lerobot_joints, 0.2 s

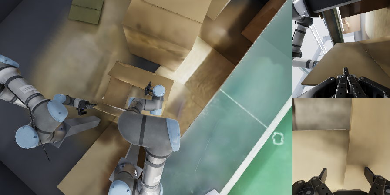R joints -68 -147 -108 -16 89 -79, 571 -193 -231, 1 -2 -100, 98 18 0, 87. L joints -10 -182 -127 -59 62 -76, 243 159 -200, 32 -94 13, 20 -7 -98, 0. Camera 430 -175 952, 7 4 -100, 50 -86 0
{"right_j1.pos": -68.1, "right_j2.pos": -146.7, "right_j3.pos": -107.7, "right_j4.pos": -15.8, "right_j5.pos": 88.8, "right_j6.pos": -78.8, "right_grip.pos": 100, "left_j1.pos": -10.3, "left_j2.pos": -181.7, "left_j3.pos": -127.4, "left_j4.pos": -59.4, "left_j5.pos": 61.6, "left_j6.pos": -76.3, "left_grip.pos": 0}

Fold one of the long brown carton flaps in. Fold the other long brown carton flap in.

{"right_j1.pos": -68.0, "right_j2.pos": -149.2, "right_j3.pos": -107.6, "right_j4.pos": -13.4, "right_j5.pos": 88.7, "right_j6.pos": -78.7, "right_grip.pos": 100, "left_j1.pos": -11.2, "left_j2.pos": -179.7, "left_j3.pos": -129.5, "left_j4.pos": -56.8, "left_j5.pos": 59.0, "left_j6.pos": -82.4, "left_grip.pos": 0}
